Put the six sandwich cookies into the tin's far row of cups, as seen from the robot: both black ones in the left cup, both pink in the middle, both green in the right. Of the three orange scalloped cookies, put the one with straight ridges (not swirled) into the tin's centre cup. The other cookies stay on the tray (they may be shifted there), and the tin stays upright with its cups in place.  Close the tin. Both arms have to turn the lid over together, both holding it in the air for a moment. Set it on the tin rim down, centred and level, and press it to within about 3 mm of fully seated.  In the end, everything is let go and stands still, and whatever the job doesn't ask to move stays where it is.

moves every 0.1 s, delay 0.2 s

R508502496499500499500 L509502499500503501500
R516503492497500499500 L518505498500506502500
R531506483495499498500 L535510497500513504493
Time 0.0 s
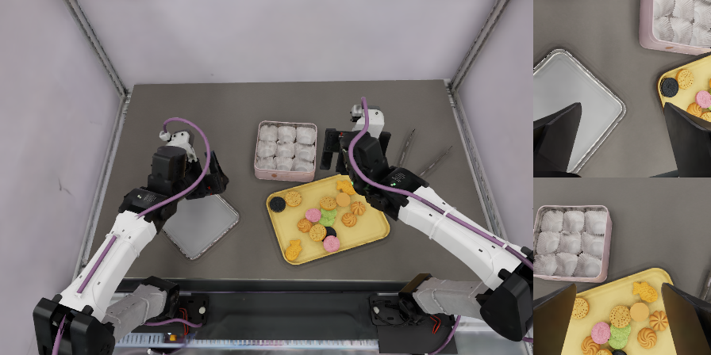C559 R542688382497546589599511498087 L454701367525562574594466496086

R543504477494499497500 L545513498500516506493
R555505470492498496500 L556515500501520507488
R558507466491496495500 L563513502503522508493
R559513464488495494500 L568508505506524508489
R557517462487493493500 L572502508508525506493
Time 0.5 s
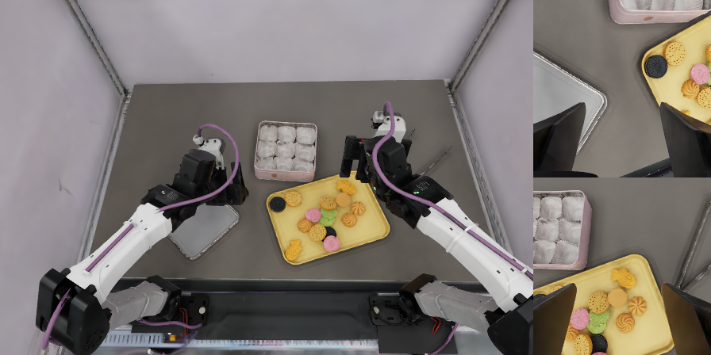C559 R556690375499552585599509495087 L470709363536569563593471478076

R547517466487492493500 L574498510509526505489
R538517469488491494500 L575499510508526504493
R523513476490490496500 L575502508507527504489
R515510482493491497500 L576506506506529504493
R504506489496491498500 L568510504506523502494
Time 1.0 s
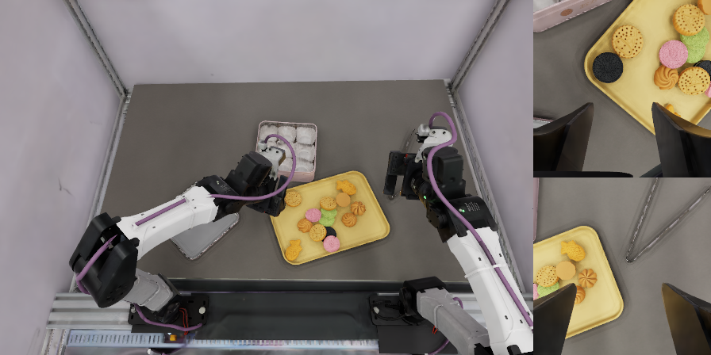C559 R579694364504562578600503492087 L496717362546575547583482448060

R499503494498493499500 L560513503505517500500
R497501497499495499500 L544511502505509498500
R498499498500497500500 L535507505504505497500
L524497508505502496500
L518490510505501495500
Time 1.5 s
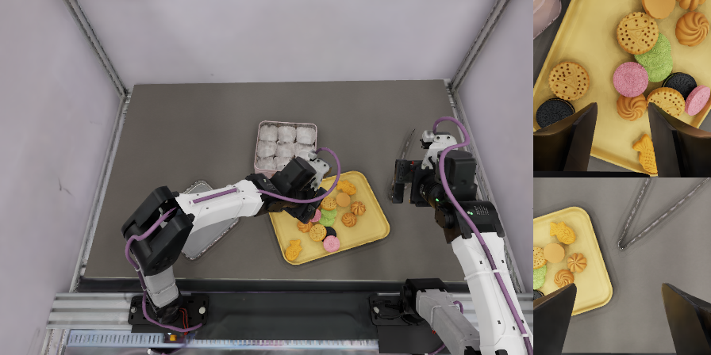C559 R582697360501567575600501498087 L517727360550579536570487430053

R500498500 L514486510505500495500
R500498500 L512486509505500495500
L511487509504500496500
L511487508504500496500
L509488507504500496500
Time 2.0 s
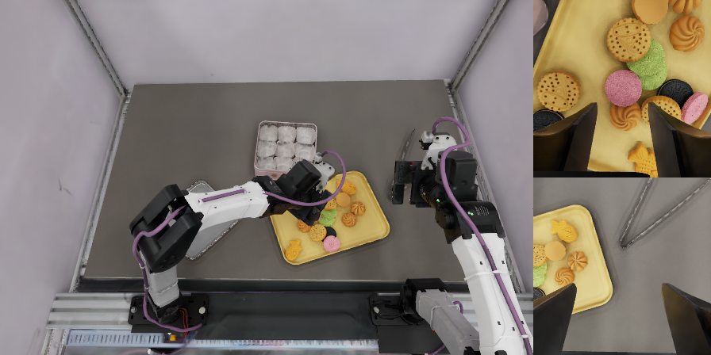C559 R582697360499567575600501500087 L520729361552578536569487429053

L506493505503500498500
L502498502
hold
hold
hold
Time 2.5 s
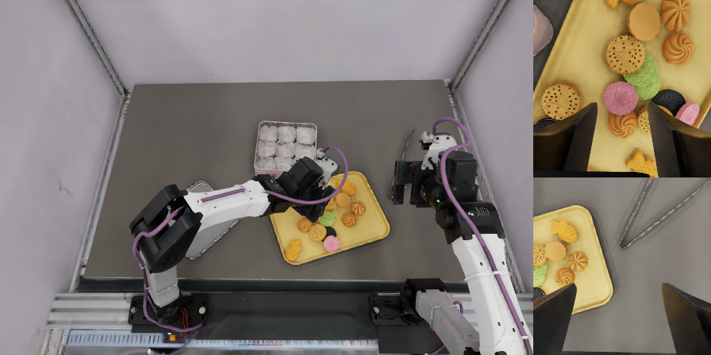C559 R582696360499566575600501500087 L522725363554575539569487428053

hold
L499504500498498501500
L499507500497495502500
L499511500495491504505
L498515498493487506505
L496519496492487506505
L494521496493489505500
